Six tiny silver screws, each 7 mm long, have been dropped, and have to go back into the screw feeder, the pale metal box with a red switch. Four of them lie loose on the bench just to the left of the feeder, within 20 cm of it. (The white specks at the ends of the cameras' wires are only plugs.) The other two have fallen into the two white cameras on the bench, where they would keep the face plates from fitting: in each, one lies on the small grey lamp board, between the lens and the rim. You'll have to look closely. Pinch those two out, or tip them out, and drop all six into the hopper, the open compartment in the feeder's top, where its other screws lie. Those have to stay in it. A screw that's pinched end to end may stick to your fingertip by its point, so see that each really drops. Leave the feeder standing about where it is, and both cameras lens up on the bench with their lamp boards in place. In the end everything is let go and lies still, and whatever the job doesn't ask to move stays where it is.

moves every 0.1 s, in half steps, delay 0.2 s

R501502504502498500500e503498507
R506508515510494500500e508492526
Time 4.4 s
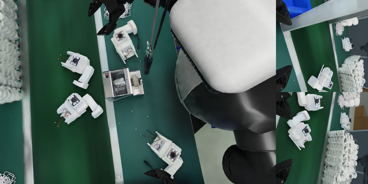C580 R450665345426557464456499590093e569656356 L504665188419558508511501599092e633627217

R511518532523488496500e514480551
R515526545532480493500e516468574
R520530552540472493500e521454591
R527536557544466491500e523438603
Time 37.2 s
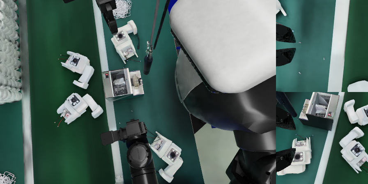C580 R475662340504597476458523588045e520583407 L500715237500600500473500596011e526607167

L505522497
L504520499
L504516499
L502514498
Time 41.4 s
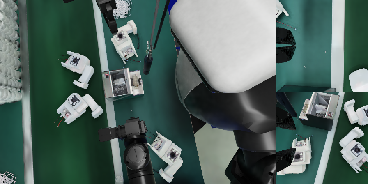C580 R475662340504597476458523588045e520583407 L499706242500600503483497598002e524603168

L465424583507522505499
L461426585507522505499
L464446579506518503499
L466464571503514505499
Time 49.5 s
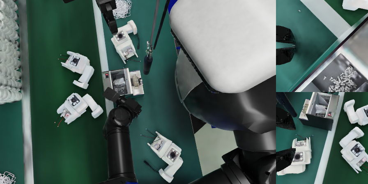C580 R475662340504597476458523588045e520583407 L494725259499600499556501583005e505612195

L504502501
L504502501
L504502501
L504502501
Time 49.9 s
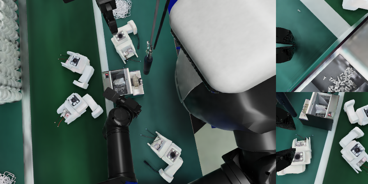C580 R475662340504597476458523588045e520583407 L494725259499600499556501583002e505611195

L504502501
L504502501
L504502501
L504502501
L504502501
L504502501
L504502501
L504502501
L504502501
L504502501
L504502501
L504480501
L504458501502502500499
L496422499506508503499
L496400501506512503499
L488390508507514505499
L487388514508516503499
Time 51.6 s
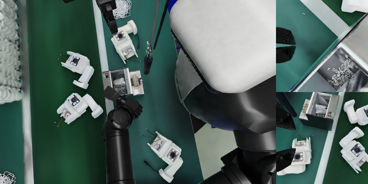C580 R475662340504597476458523588045e520583407 L496717259500600501558499582002e505607192

L480392523508516503499
L472394534507516505499
L470424548507514505499
L464452557505512505499
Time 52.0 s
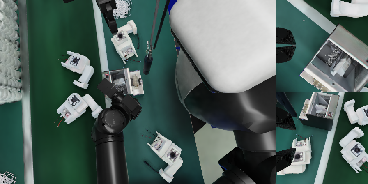C580 R475662340504597476458523588045e520583407 L494696262499600506566496575002e504595188

L468468557504510503499
L468484555506510503499
L472498548504508501499
L477506539502506500499
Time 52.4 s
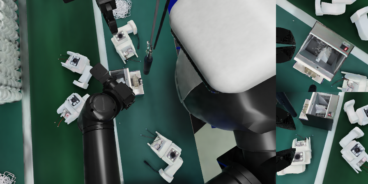C580 R475662340504597476458523588045e520583407 L487684274497599511573495568002e500588197

L482504533502506500499
L488504524502504500499
L491508517
L498512510
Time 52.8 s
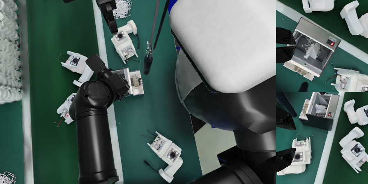C580 R475662340504597476458523588045e520583407 L482685281497599513576494565002e497589204

L501514506
L499512504500502500499
L499510504
L500510502e502520500
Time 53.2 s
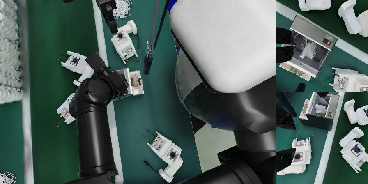C580 R475662340504597476458523588045e520583407 L482687283497599513576494564002e496590206

L500510502e502522498
L499508504
L498504502
hold
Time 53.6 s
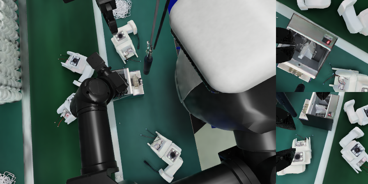C580 R475662340504597476458523588045e520583407 L481690284497599513577494564002e497594207

hold
hold
L500498502502502500514
L500498500502502500511
L502498498500500500508
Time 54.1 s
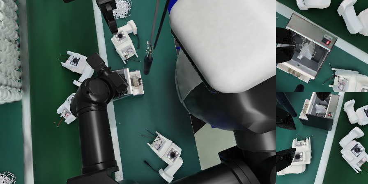C580 R475662340504597476458523588045e520583407 L481690284497599513577494564003e497594207

hold
hold
hold
hold
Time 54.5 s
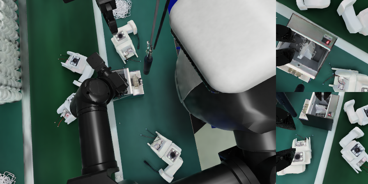C580 R475662340504597476458523588045e520583407 L481690284497599513577494564011e497594206

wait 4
L499480492
L499458482498502500500
L495464457496506499500
L492482438496510501500
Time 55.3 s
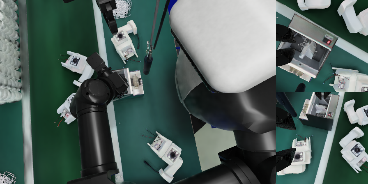C580 R475662340504597476458523588045e520583407 L482689284497599513577494564012e497593206

L493492432496510501500
L495506436496510499500
L495520436496510499500
L499530435496508499500
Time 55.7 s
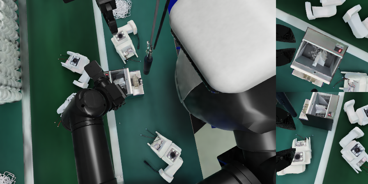C580 R475662340504597476458523588045e520583407 L480684271498599510581496558012e499590198

L504518462
L505528470498506498500
L502546464496510497500
L504558454494508497500e506514491
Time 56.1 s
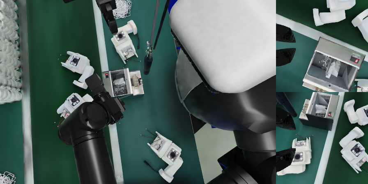C580 R475662340504597476458523588045e520583407 L479689260498600508584498554012e502592192

L502536474e503498496
L503536472496506499500
L498550465496510499500
L507562459494508497500
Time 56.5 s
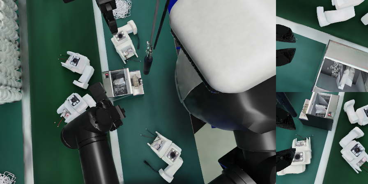C580 R475662340504597476458523588045e520583407 L479698253499600505587499549012e503595191

L509540473496504497500
L505540483496504497500
L501546484496506499500e496508510
L507550485496506499500e496510510
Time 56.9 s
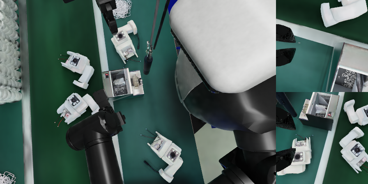C580 R475662340504597476458523588045e520583407 L479707247499600502589499545012e504598190

L503540484496506499500
L502530488
L505526495
L504522499
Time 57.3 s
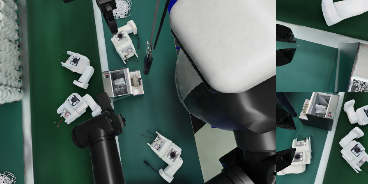C580 R475662340504597476458523588045e520583407 L478715244499600500591501541012e503600191

L504518501
L502514500
L502514500
L502514500
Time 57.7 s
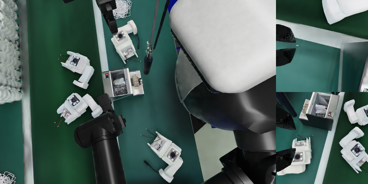C580 R475662340504597476458523588045e520583407 L479719243499600500591501541012e503602192

L502514500
L502512500
L502508500
L502504502
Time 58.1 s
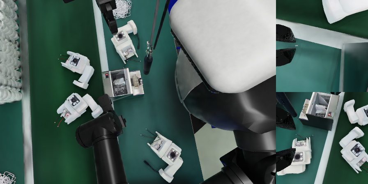C580 R475662340504597476458523588045e520583407 L478722243499600500591501541012e504604192

hold
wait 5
L502506500
L502510500
L502510498
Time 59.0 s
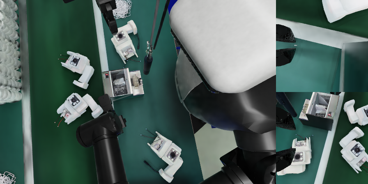C580 R475662340504597476458523588045e520583407 L479723243499600500591501541012e504604193

L500510498
L500510500
L500508500
L500504498500502500489
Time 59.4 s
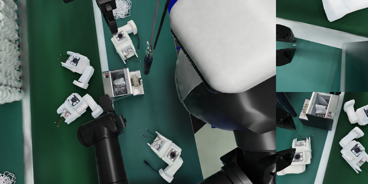C580 R475662340504597476458523588045e520583407 L479724243499600500591501541012e504605193

L500504498500502500489
L504504501500500500494
L504504499
L504504499
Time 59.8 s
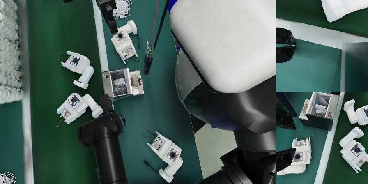C580 R475662340504597476458523588045e520583407 L478725243499600500592501540002e504605193

L506504499
L506504499
L504504499
L504504499
L506504499
L506504499
L504504499
L504504499
L506504499
L506504499
L504504499
L504504499
L506504499
L506504499
L504478501
L506454501
L496416513504500501499
L494396525506500503499
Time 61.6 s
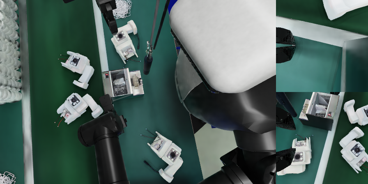C580 R475662340504597476458523588045e520583407 L480723243500600500591500540002e504604193

L490392545507502505499
L496396558508502503499
L497402566508502503499
L496404570508502503499
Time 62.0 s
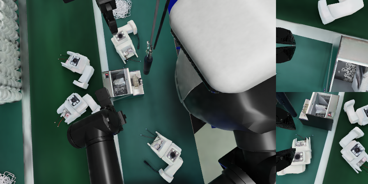C580 R475662340504597476458523588045e520583407 L480706248500600503591499541002e503596190

L496430568508502503499
L495454566505502505499e483460540
L501466565504500503499e482466544
L498478538
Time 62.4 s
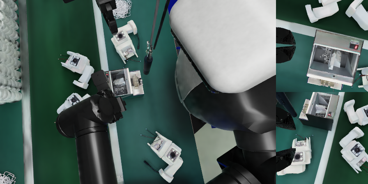C580 R475662340504597476458523588045e520583407 L481688262499600509592498540002e500588195

L498494538502500502499
L498502548
L503504551504500501499
L503506539
